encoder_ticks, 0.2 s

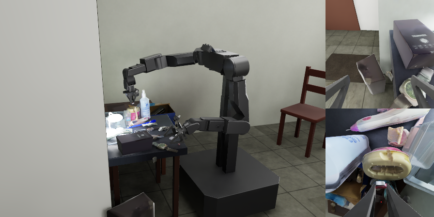R joints -76 38 84 -53 1 87 6, 499 -362 136, -11 -3 -99, 97 24 -11, 17. L joints -5 -5 1 104 4 0 -33, 438 230 97, 92 1 -39, 0 -100 -2, 99. Camera 986 1638 832, -32 -88 -34, -94 34 0
1184,2484,3008,1450,2060,3042,2117,17,1991,1989,2059,3235,2096,2047,1677,99

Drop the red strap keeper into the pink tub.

1156,2473,3094,1452,2010,3005,2109,12,1991,1989,2059,3235,2096,2047,1677,98
